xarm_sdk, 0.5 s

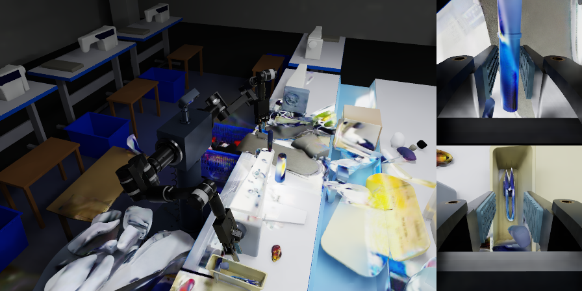R 632 -570 175, 34 4 -94, 10 -100 -1, 30. L 391 356 192, 11 -2 -99, 44 90 3, 21. Base. Camera 944 -1358 1285, -37 74 -56, 89 45 0
right.set_servo_cartesian([632.4, -569.7, 175.2, -179.7, -20.0, 5.4])
right.set_gripper_position(300)
left.set_servo_cartesian([390.9, 356.1, 191.7, 178.3, 6.4, 153.9])
left.set_gripper_position(215)
base.move(0.0, 0.0, 0.0)

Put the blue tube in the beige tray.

right.set_gripper_position(308)
left.set_servo_cartesian([489.4, 544.8, 230.0, 178.5, 14.3, 168.6])
left.set_gripper_position(163)
base.move(0.0, 0.0, -0.1)
